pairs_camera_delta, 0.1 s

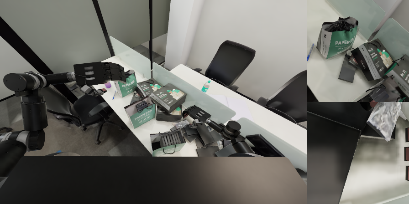R 330 184 961, -87 33 36, 20 -43 88, 81, tips -30 90 161, -5 173 197, -10 198 173, -9 216 144. L -281 -101 659, 58 70 43, -52 72 -47, 102, tips -30 -94 162, 21 -202 202, 16 -227 177, 15 -245 146. Base. Camera 947, 0 -59 -81

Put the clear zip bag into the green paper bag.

R: position x=+0 y=+1 z=+2 rotation rx=+0.1 ry=+0.0 rz=+0.0 grip=-1 thumb thumb_x=+1 thumb_y=+1 thumb_z=-1 index index_x=+0 index_y=+0 index_z=+0 middle middle_x=+1 middle_y=+1 middle_z=+0 ring ring_x=+1 ring_y=+1 ring_z=+1 | L: position x=+0 y=+0 z=+0 grip=-1 thumb thumb_x=+0 thumb_y=+0 thumb_z=+0 middle middle_x=+0 middle_y=+0 middle_z=+0 | base forward=+0 left=+0 turn_left=+0.0
